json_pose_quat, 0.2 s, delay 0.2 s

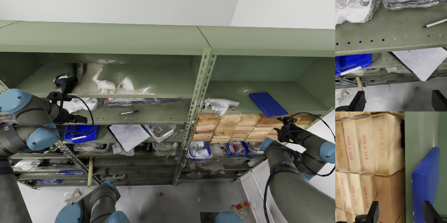R 486 -726 738, 89 -3 -46, 46 -2 89, 60. L 373 406 811, 49 -1 -87, -1 -100 0, 88. Camera -61 -56 1361, 70 0 -72, 4 -100 3
{"right": {"position": [0.486, -0.726, 0.738], "rotation": [0.373, 0.615, 0.594, 0.361], "gripper": 0.060}, "left": {"position": [0.373, 0.406, 0.811], "rotation": [0.003, 0.967, -0.004, 0.253], "gripper": 0.088}}

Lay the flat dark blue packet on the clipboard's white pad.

{"right": {"position": [0.490, -0.728, 0.755], "rotation": [0.384, 0.614, 0.584, 0.366]}}
